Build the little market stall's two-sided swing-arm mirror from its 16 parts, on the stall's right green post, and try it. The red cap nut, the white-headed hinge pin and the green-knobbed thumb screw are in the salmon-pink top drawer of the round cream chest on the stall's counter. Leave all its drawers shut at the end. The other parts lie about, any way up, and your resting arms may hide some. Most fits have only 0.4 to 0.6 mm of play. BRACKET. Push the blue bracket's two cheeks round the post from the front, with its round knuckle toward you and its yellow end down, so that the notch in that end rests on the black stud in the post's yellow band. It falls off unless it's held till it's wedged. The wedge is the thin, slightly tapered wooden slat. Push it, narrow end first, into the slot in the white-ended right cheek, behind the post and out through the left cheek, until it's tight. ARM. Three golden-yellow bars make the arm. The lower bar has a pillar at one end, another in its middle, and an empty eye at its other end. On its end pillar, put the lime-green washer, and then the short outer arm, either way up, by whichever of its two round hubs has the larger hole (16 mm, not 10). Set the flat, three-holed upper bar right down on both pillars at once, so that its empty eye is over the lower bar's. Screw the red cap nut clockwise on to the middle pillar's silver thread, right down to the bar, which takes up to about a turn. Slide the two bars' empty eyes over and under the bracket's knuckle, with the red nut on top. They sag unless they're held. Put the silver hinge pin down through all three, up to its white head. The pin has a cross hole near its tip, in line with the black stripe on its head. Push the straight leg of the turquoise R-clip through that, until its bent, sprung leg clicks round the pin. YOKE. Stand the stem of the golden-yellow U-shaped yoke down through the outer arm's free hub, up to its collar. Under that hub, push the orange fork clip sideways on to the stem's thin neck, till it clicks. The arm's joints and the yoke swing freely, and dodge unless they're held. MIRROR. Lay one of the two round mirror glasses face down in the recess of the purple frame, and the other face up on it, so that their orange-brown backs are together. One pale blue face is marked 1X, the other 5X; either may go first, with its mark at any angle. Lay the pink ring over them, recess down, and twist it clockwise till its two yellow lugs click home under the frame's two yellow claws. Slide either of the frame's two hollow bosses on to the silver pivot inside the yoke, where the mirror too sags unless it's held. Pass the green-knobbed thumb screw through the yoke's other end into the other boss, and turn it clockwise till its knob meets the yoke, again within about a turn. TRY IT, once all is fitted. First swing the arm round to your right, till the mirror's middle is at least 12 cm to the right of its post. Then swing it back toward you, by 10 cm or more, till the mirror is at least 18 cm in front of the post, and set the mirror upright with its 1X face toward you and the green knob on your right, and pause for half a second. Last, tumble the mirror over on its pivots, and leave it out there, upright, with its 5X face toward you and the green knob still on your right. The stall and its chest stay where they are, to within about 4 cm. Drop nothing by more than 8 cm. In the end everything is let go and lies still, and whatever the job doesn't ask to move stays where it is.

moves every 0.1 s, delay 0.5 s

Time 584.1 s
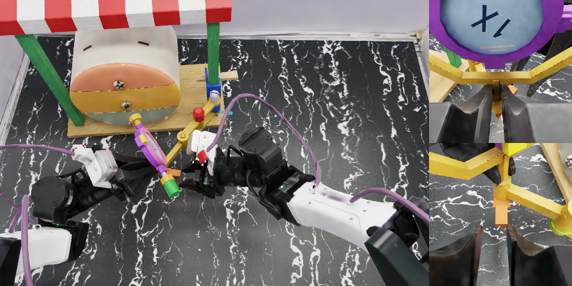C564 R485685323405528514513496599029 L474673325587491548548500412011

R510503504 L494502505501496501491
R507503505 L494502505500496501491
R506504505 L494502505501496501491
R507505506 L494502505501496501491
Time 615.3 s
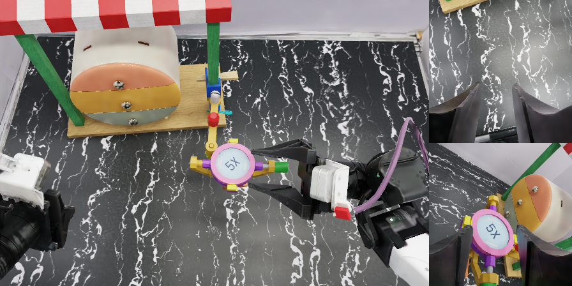C564 R518642311400496504505449586052 L437655299520556580597498477036

R502490513467497501500
R502491514468497501500
R503493514467497501500
R503496519459497501500
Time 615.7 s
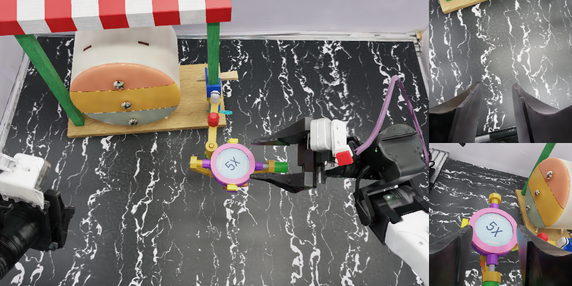C564 R518643316400497504505483598052 L437655299520556580597498477036

R503498523451497501500
R503504526443497501500
R503509525439497501500
R503512520438497501500
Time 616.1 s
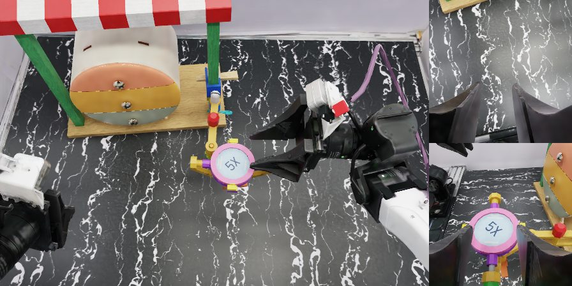C564 R518643321400497504504515599052 L437655299520556580597498477036

R503513517438496502500
R503514513438496502500
R503516511439497502500
R504506506457497501500
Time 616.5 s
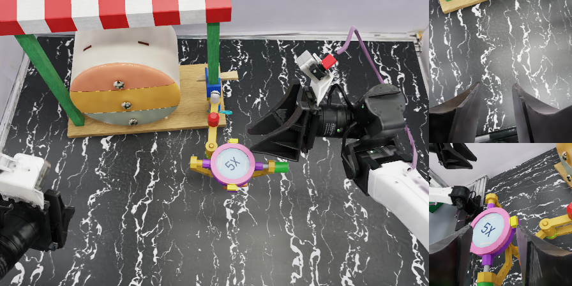C564 R518648330400498505502562579052 L437655299520556580597498477036

R504496502475498501500
R505490500490499501500
R505491500497499501500
R504493500
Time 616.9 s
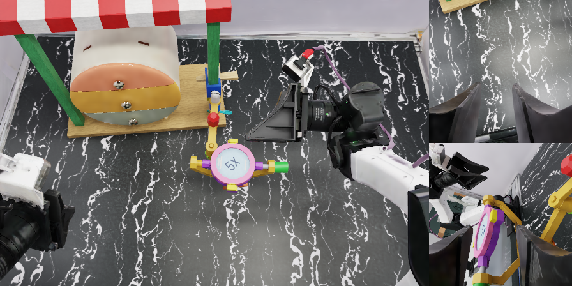C564 R518657335400498504499597526052 L437655299520556580597498477036

R504494500
R504495501
R503496501
R501497500
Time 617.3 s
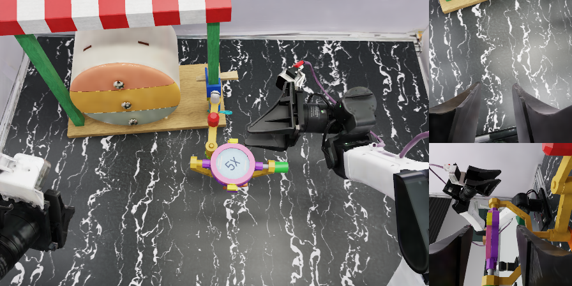C564 R518658335400498504498600504052 L437655299520556580597498477036

R500497500
R499497500
R499497501
R499498501
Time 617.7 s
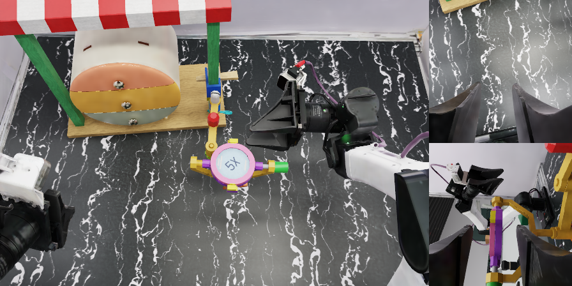C564 R519657335400497504498600503052 L437655299520556580597498477036

hold
hold
hold
R495501495
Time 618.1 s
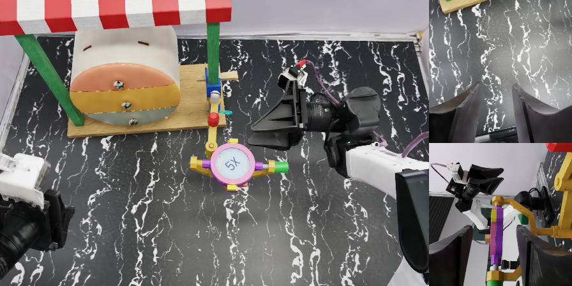C564 R519657335400497503497600504052 L437655299520556580597498477036

R491501490499499499500
R489502487
R488503485
R488504485
R489507487497502499500
R493507491497502499500
